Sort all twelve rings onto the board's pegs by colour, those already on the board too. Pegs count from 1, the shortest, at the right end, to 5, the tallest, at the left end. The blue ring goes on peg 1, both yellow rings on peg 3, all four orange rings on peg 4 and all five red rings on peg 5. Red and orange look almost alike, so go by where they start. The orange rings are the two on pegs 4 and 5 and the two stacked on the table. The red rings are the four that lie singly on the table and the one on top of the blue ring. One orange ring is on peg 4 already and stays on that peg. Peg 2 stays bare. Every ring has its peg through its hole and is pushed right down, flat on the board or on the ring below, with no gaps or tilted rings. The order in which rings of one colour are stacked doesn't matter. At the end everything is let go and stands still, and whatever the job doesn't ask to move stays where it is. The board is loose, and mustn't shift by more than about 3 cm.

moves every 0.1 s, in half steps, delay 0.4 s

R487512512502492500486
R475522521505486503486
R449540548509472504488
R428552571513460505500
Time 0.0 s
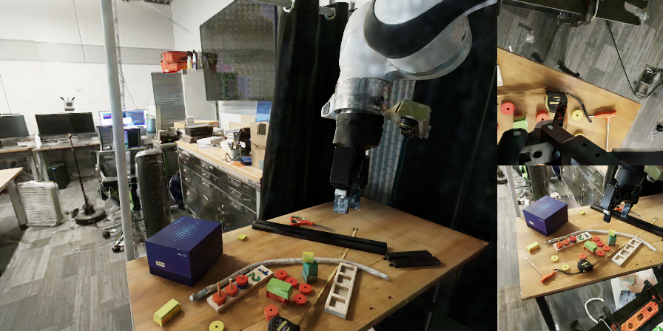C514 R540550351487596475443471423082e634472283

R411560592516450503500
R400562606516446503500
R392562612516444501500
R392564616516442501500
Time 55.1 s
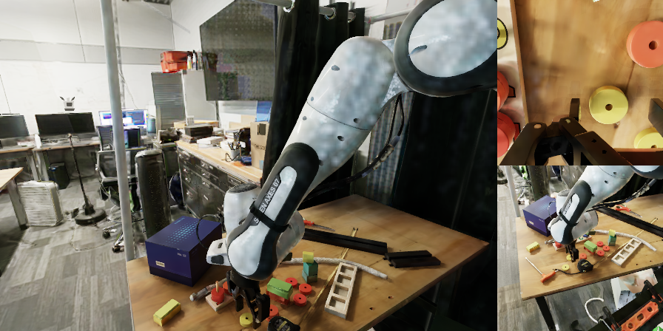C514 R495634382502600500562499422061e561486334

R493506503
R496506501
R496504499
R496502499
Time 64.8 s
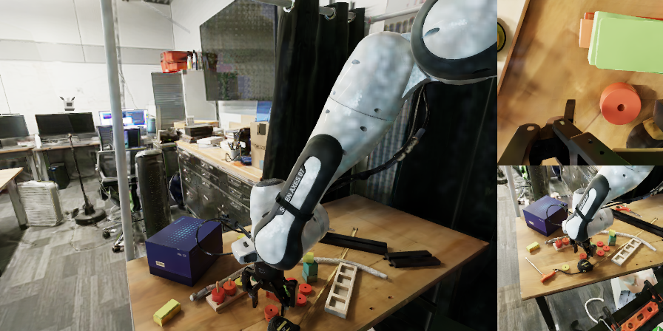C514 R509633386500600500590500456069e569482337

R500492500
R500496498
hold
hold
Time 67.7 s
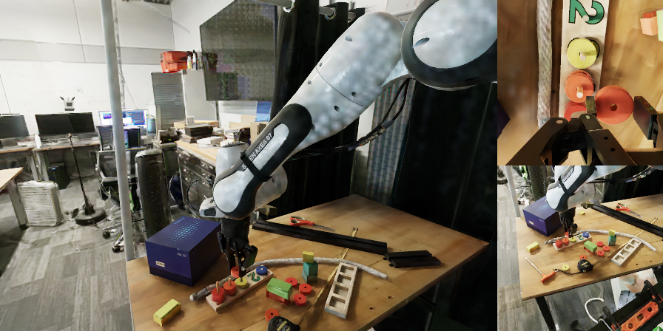C514 R487615402500600501567501426035e565485338

R486510507
R487508505
R489508506
R491508504
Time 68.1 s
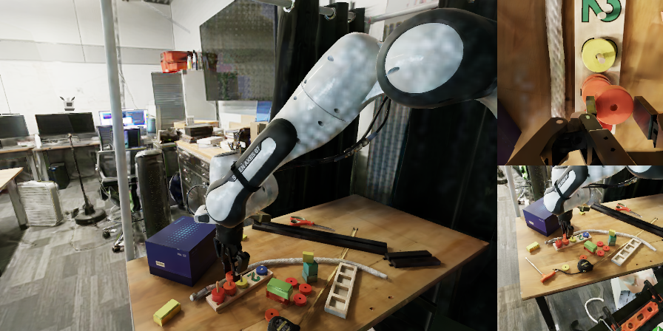C514 R484620405501600501563500422035e561490341

R493508503
R496506501
hold
hold
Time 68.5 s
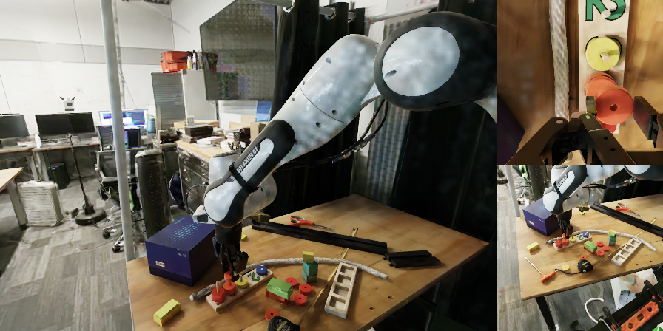C514 R483620405501600500562500422035e560490341

hold
R502496500
hold
hold
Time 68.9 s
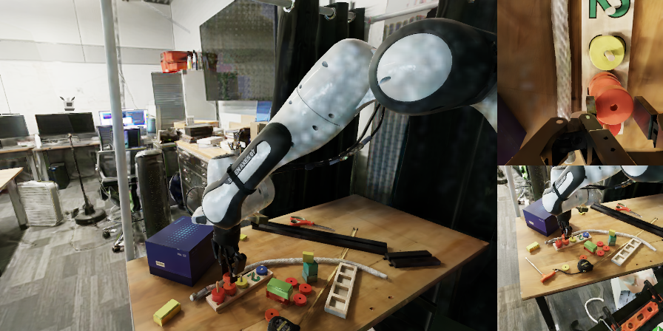C514 R482622406501600500562500422035e559492342

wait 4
R502504498
R500510500
R500516500
R500516502498500500490
R500514502
R498512502
R497510503
R497508503
R497508503
R497508503
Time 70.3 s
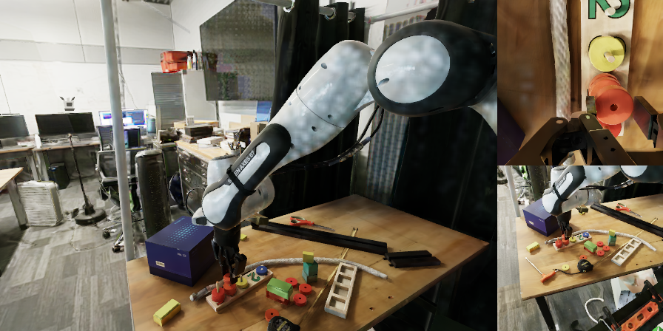C514 R483622405501600500562499422035e559492342

R497506503
R497504503
hold
hold
hold
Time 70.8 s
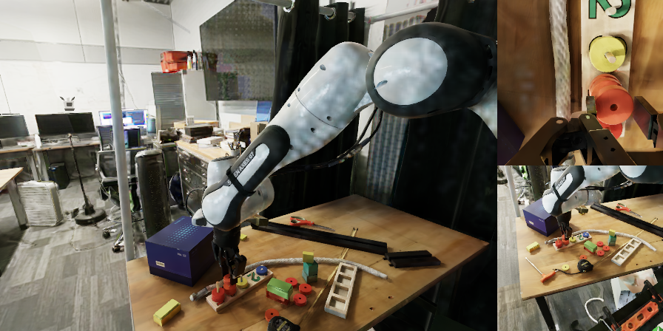C514 R482623406501600499562499421035e559492342

hold
hold
R500512498
R501526496498500498490
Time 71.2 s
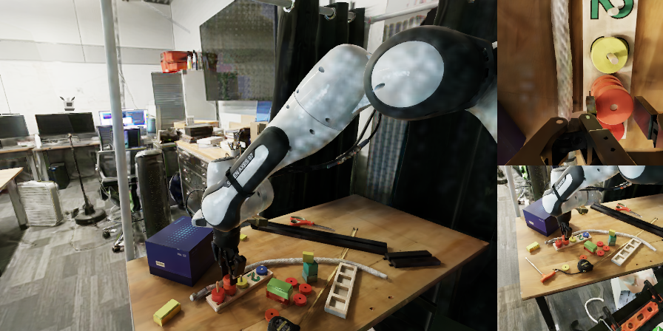C514 R482624406501600499562499421035e558493343

R501524496
R498520498
R498510500
R496504501
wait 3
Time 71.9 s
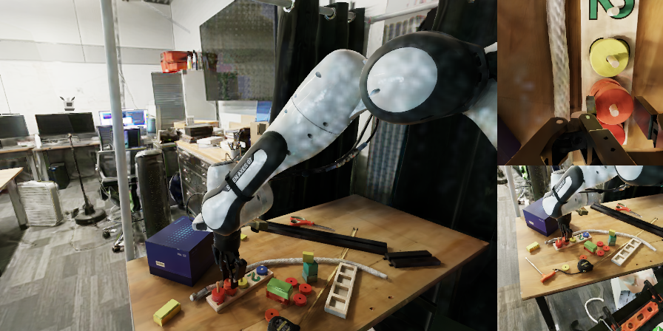C514 R483626406502600498562497421035e557494344

hold
R500502498500500500517
R500502498500500500517
R500502498500500500522
R500500500500500500514
R502478502500500500510
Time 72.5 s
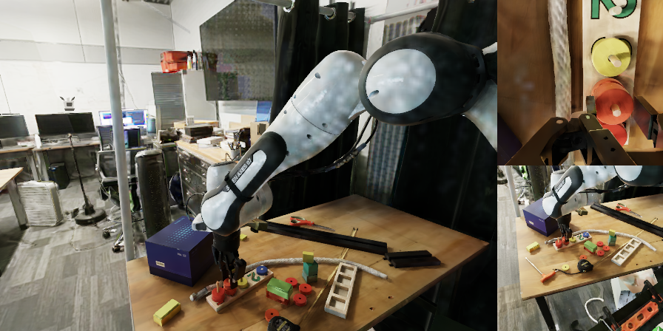C514 R482627406502600499562498421035e557495344

R502454502
R526436483500486500500
R556420459500474500500
R595430428500458500500
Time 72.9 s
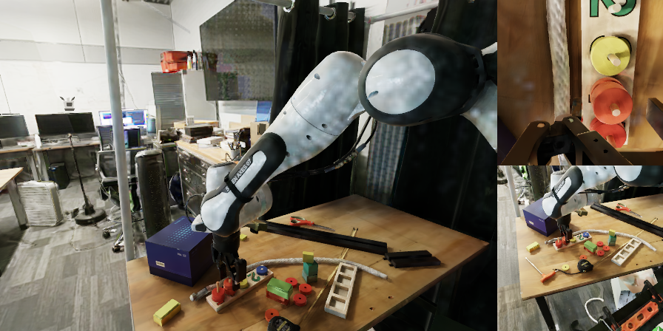C514 R482627405502600498562497422058e557495344

R629448405500446500500
R646472390502440500500
R653490387505438503500
R633514403505444503500
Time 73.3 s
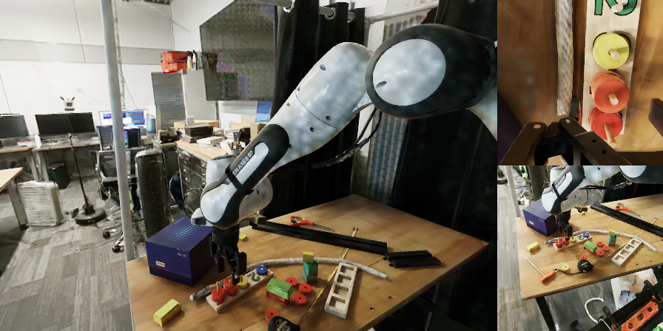C514 R483621405501600498567498426062e560491342

R613534422505452503500
R574548458505466503500
R544558487506480501500
R525556499506488501500
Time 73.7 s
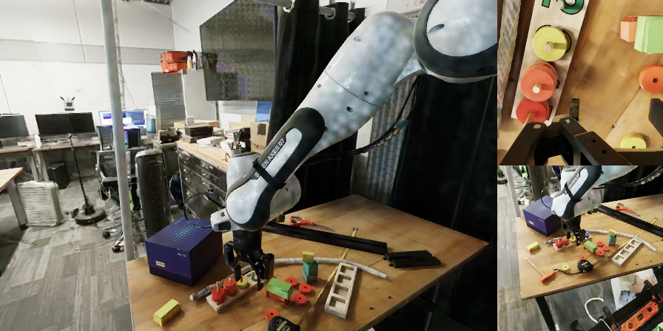C514 R498619392501600497585497447062e569481336

R514556503504494501500
R515552499504494501500
R516544499
R516528501
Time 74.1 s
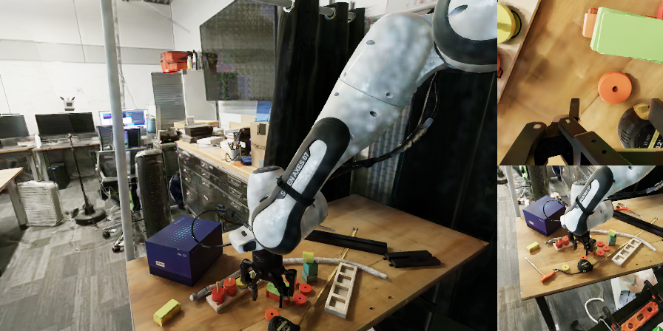C514 R508627385501600498592499461062e572479335

R514514503
R513504505
R513498507
R513498507
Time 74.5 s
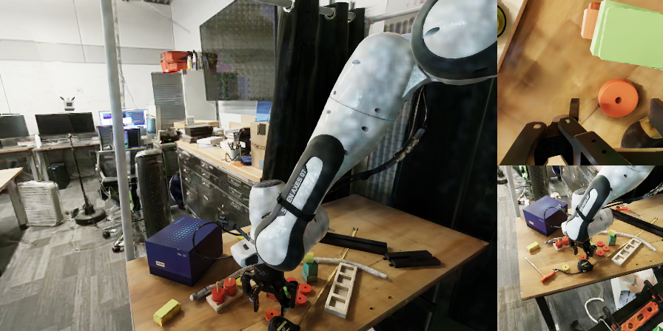C514 R509635384501600498593499462062e569482338

R513498507
R512498502
R511498498
R507496497
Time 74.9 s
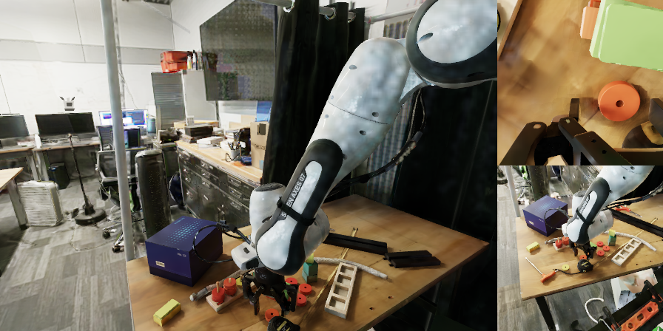C514 R509636384501600499593499462062e569483339

R505494497
R502494498
R500492498
R500492498
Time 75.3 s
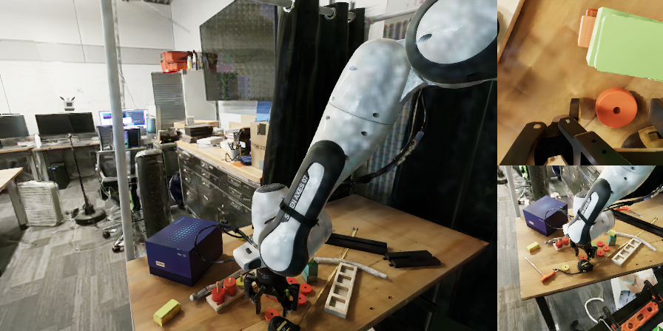C514 R510636385501600500593499463062e569483339

R500494498
hold
hold
hold
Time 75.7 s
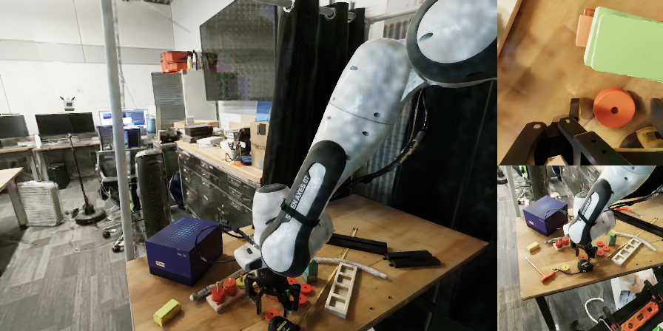C514 R510636385500600500593500464062e569483339

hold
hold
hold
hold
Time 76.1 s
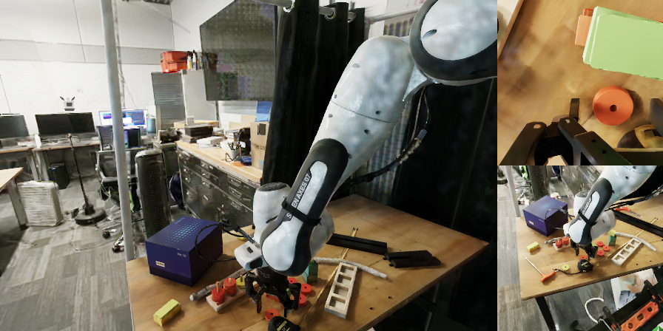C514 R510635385500600501593500464062e569482338

R500502500498502500460
R500502500498502500460
R500502500498502500462
R500502500498502500471
R500502500498502500480
R500502500498502500487
R498480500498502500487
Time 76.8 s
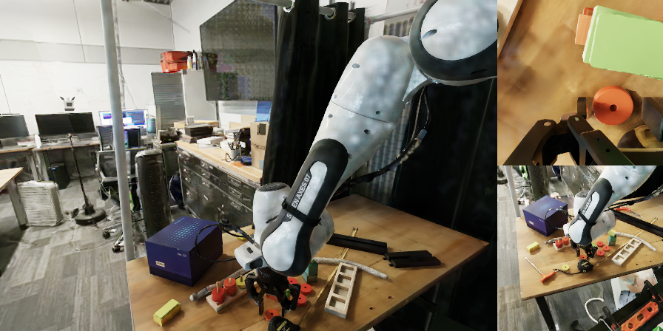C514 R511635385500600501593500464041e569482338

R496460499498502500487
R485424501500506500490
R475392503500510502490
R443390527502528502490
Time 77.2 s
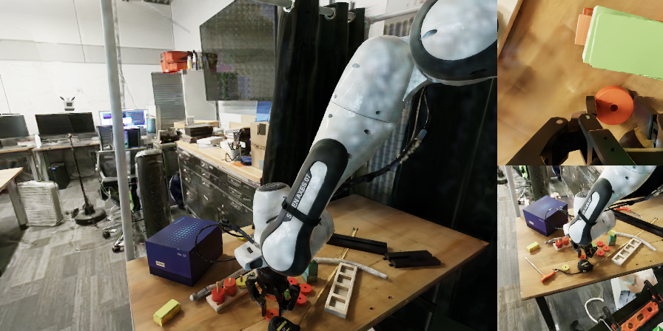C514 R511635385500600500593500464035e570482338

R416402550502544502490
R393434569500554502490
R382468583500558502490
R386502584498554500490
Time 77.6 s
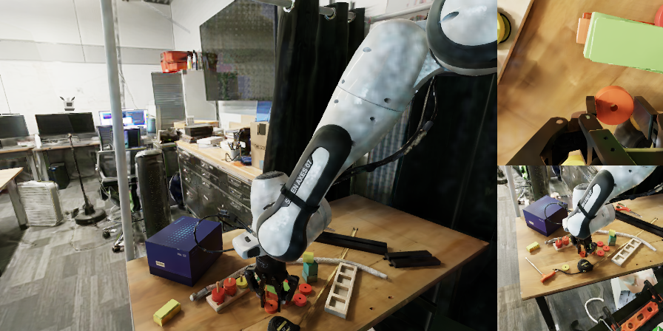C514 R509626386501600500592499460035e572479335

R391526581498550500490
R408546566498540500490
R425554554498534500490
R447554536498522498490
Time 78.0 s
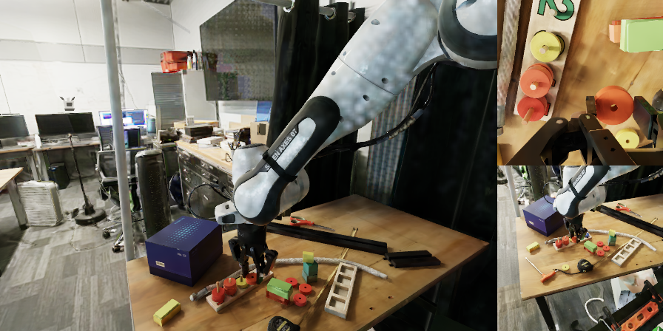C514 R497613395500600501579501439035e572479334

R464548523500514498490
R474534515500508500490
R479520510
R482512508
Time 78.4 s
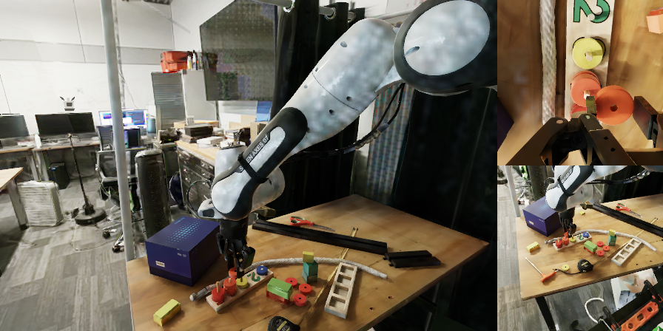C514 R486616403500600500566500424035e564486339

R484508507
R484508507
R484510507
R487510505
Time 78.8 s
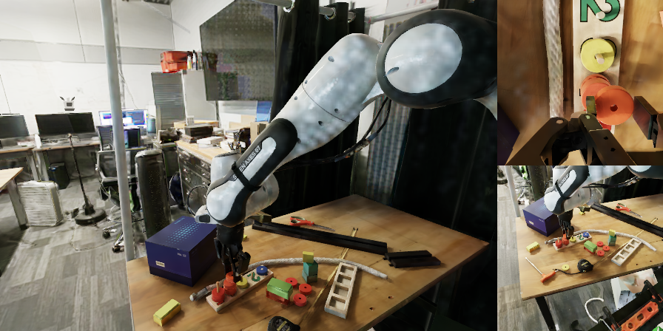C514 R485620404501600499563499422035e561490342

R491510504
R493506503
R497502503
hold
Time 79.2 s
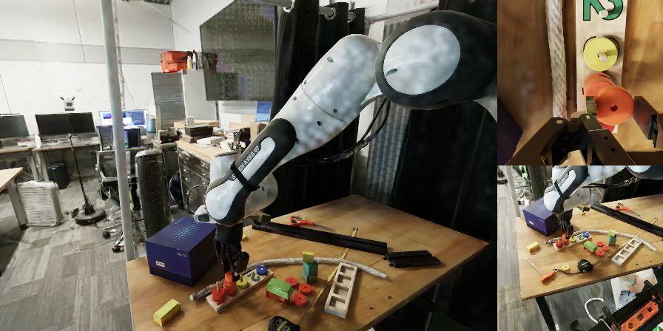C514 R484620405500600499562499422035e561490342

hold
hold
hold
hold
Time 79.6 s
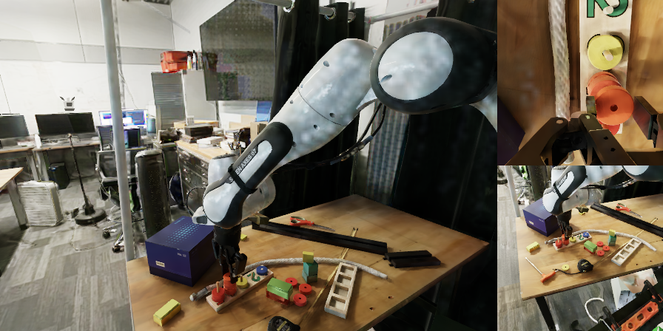C514 R483622405500600499562499421035e560491342

R500504500
R500510502
R500516502498498498490
R500516502
R497514503
R498508502
R500506502
hold
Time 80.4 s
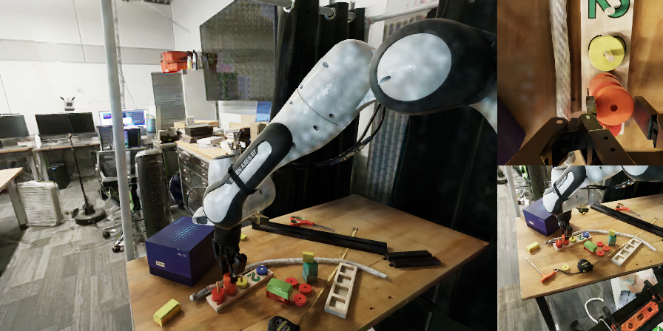C514 R483622406501600499562499421035e559492343

hold
hold
hold
hold
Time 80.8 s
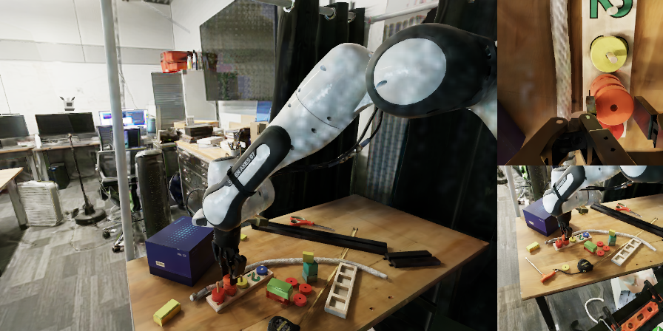C514 R482623406501600499562499421035e559493343

hold
hold
hold
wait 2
R502502500
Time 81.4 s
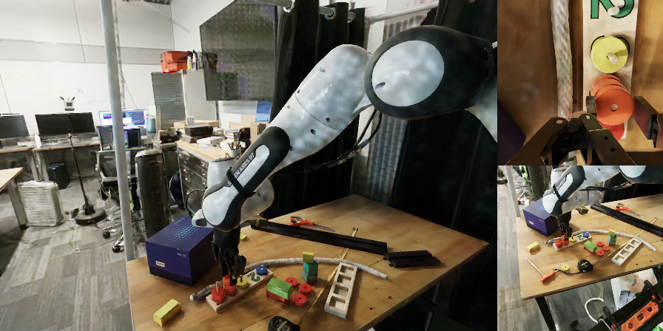C514 R482624406501600499562499422035e559493343

R502506500
R502506500
R502506500
R502504500500500500518
R500502502502500500517
R500502502502500500522
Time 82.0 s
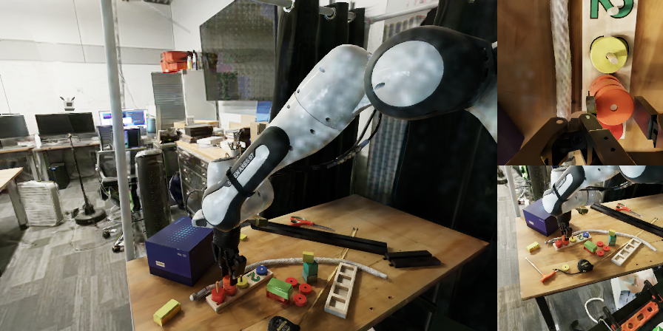C514 R482624406501600499562498422035e559493343

R500500502502500500514
R500480502502502500510
R500458502
R507440469500484502500
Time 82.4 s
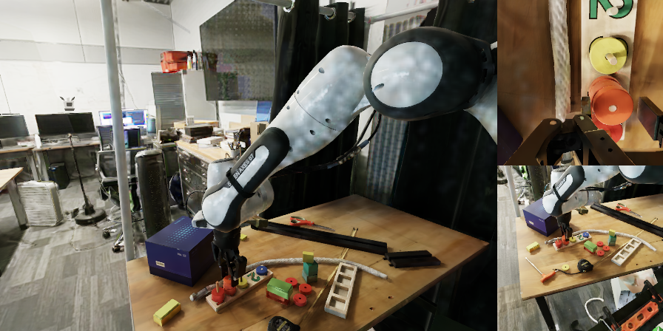C514 R483624406502600499562498422047e558493343

R520424433500466500500
R534442387500452500500
R548464353500444500500
R557494338500440500493
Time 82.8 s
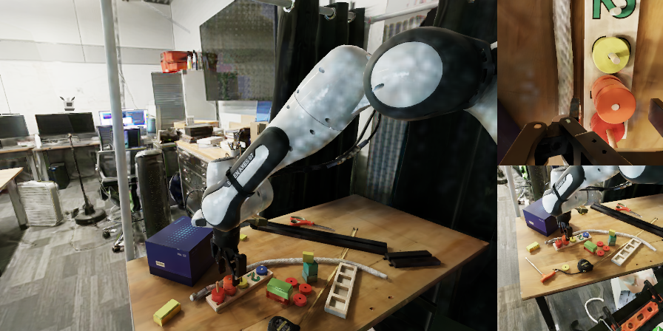C514 R482622406501600500564499423062e559492342

R559516339502438502493
R557534355502440502495
R552542370501444504500
R543546405503452505500
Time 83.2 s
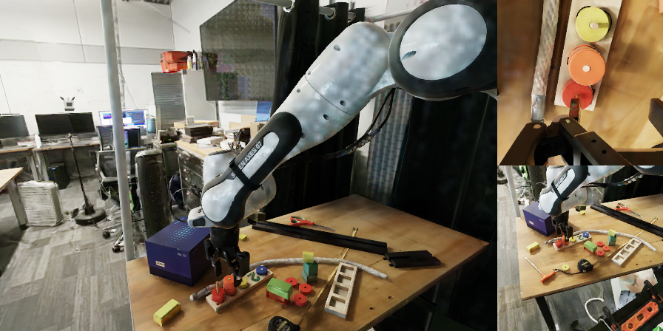C514 R483618391502600499582498442060e563486337

R533546431503460505500
R527544461503474503500
R519544477502486502500
R513542486502494502500
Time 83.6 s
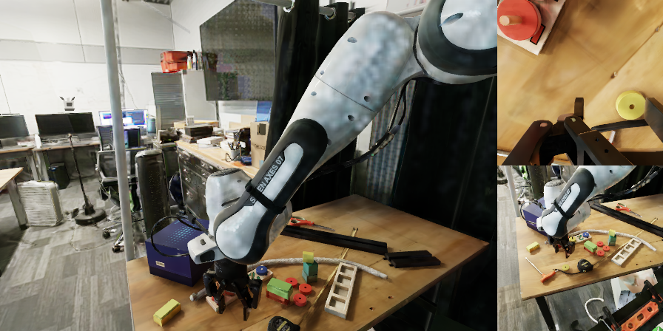C514 R488626371502600499595498469054e565482333

R512540490
R509526494
R509514496
R507504497
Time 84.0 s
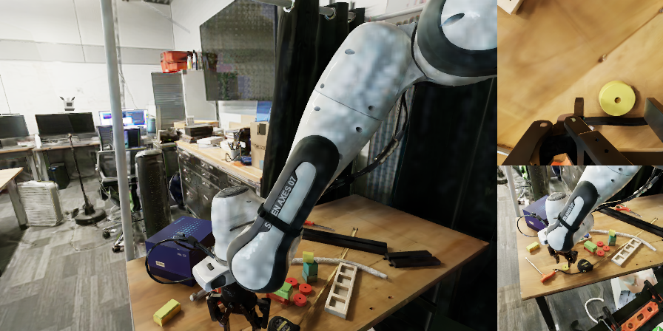C514 R491631366502600499598498479054e564483333

R504498499
R504498499
R505498497
R507498497
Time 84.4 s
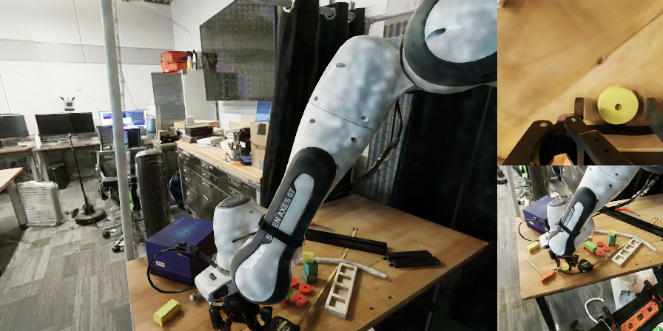C514 R492636365502600499598498480054e562485334

R507498495
R507496497
R504494499
R502492500
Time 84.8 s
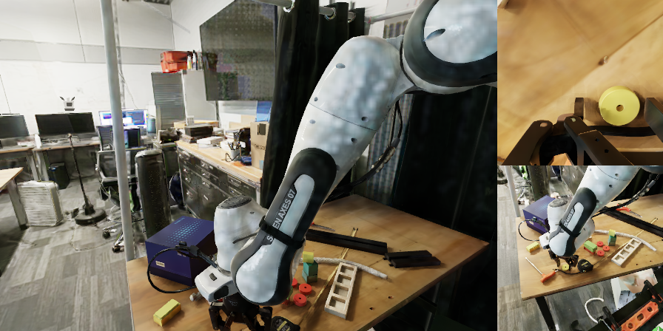C514 R492636366501600500598499480054e562485334

R502492500
R502494500
R502496498
hold
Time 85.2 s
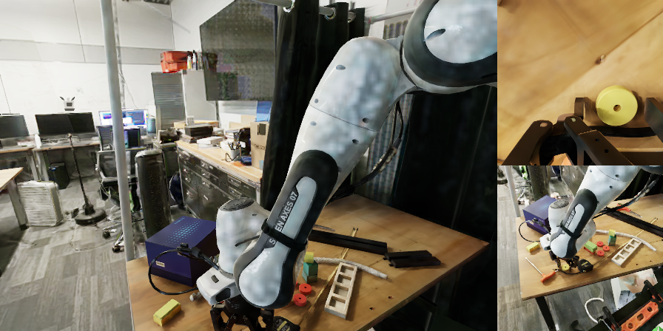C514 R492636365501600500598499480054e562485334

hold
hold
hold
R500502500500500500467
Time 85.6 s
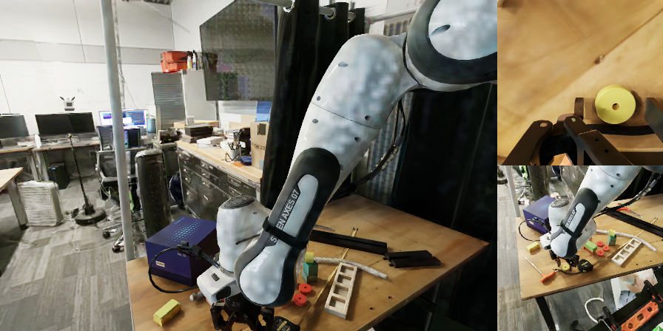C514 R492635365500600500598500480054e563484334

R500502500500500500467
R500500500500500500469
R500500500500500500479
R500482500500502500486
R500464500500502500486
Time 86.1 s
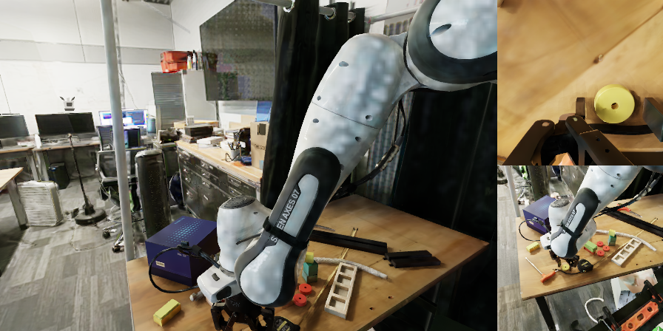C514 R493635365500600500598500480043e563484333

R499434524500518500486
R500412547498532500490
R499410584498544500490
R497418612496550499490
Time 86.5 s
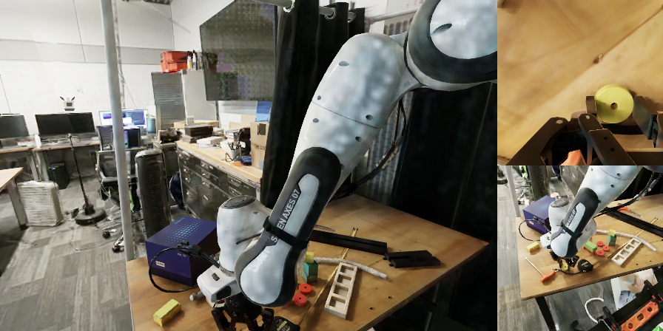C514 R492635365500600501598500479035e563483333

R493442629496554501490
R487462636494556501490
R484484636494554501490
R478502634494552501490
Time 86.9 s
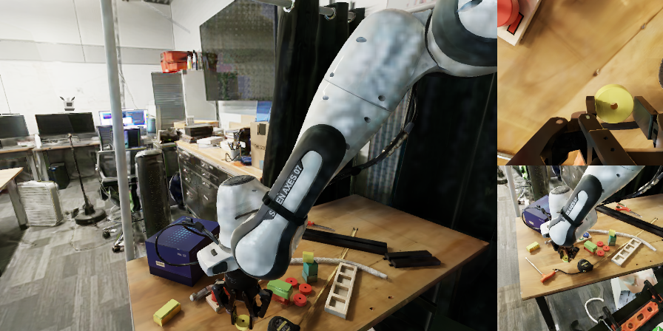C514 R493622375500600502593501462035e568480331

R473524619492548500490
R471538606492542500490
R471550580492534500490
R471556557494528501490
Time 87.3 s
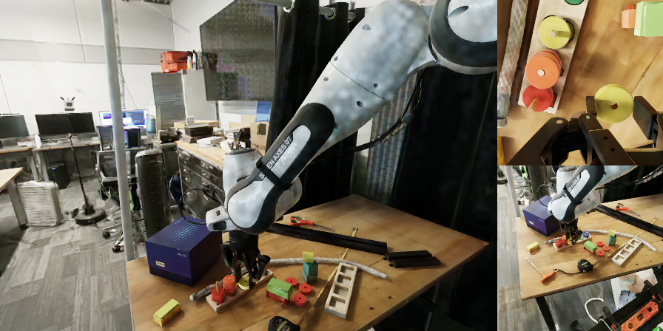C514 R494615394500600503580502441035e570480334

R475554531494518501490
R478550516493510503490
R479536510493504503490
R479524510495502503490
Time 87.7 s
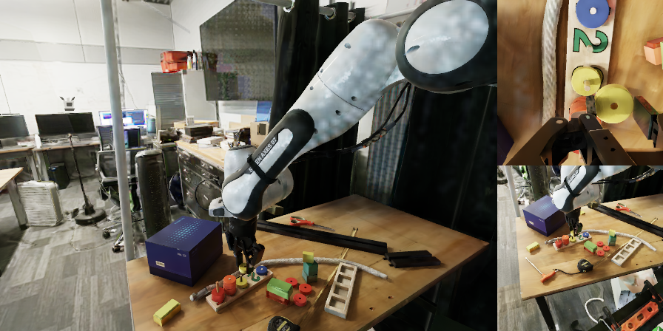C514 R493618409501600503565502424035e566486341

R479516510495502503490
R480514508495502503490
R482514506495502503490
R485516505495502503490
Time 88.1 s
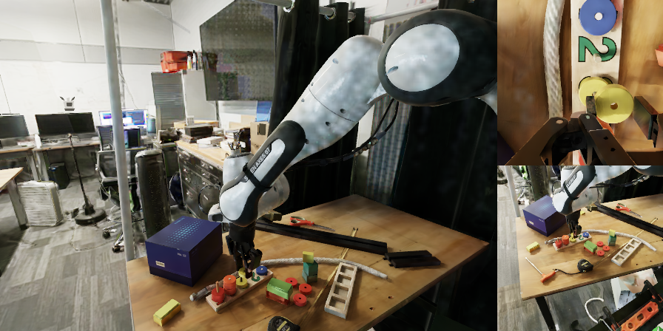C514 R493622410502600502563500422035e563489343

R487514505
R491512504
R494506501
hold
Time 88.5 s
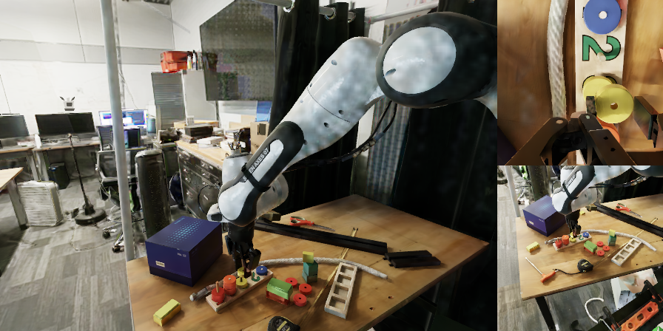C514 R491622411501600501562500422035e563490344

R500496498
R503494497
R503496497
R503496497
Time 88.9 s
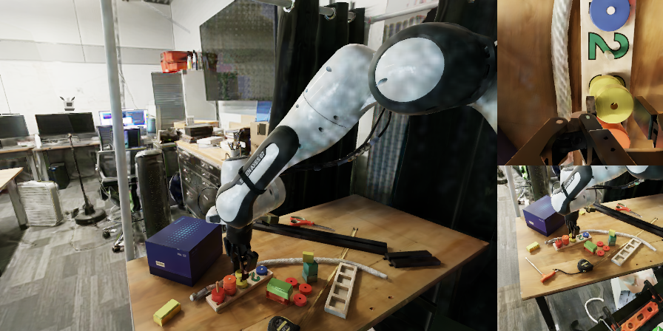C514 R490624412501600500561500421035e562492345

R503496497
R503496497
R503496497
R502496498
